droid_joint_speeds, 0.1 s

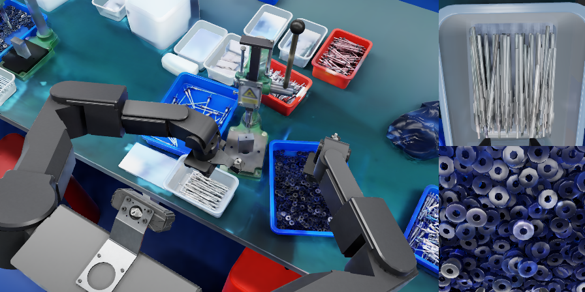R joints -65 28 81 -70 -78 -33 77, 535 -188 93, 0 2 -100, 14 -99 -2, 27. L joints 65 -30 -81 98 68 -23 -85, 393 73 151, 0 -8 -100, -100 -2 0, 19. Camera -81 -236 1137, 47 27 -84, 50 -86 0

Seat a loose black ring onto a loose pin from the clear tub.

[0.00, 0.01, -0.02, 0.00, -0.04, 0.00, -0.04, 0.71, 0.40, -0.01, -0.54, 0.00, 0.12, 0.12, 0.22, 0.80]
